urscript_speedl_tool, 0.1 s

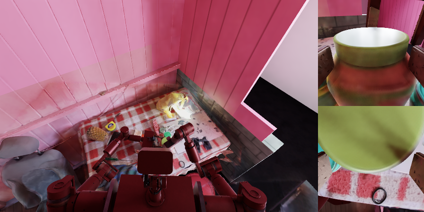R 86 1088 497, -12 98 18, 83 -1 56, 74. L 23 1104 533, 99 8 -12, -12 1 -99, 73. Camera 1224, 0 78 63, 100 0 0

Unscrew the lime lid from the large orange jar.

speedl(in_tool([0.000, 0.000, 0.000, 0.00, 0.00, 0.00]), a=5) # right
rq_move(0) # right
speedl(in_tool([0.000, 0.000, 0.000, 0.00, 0.00, 0.00]), a=5) # left
rq_move(42) # left
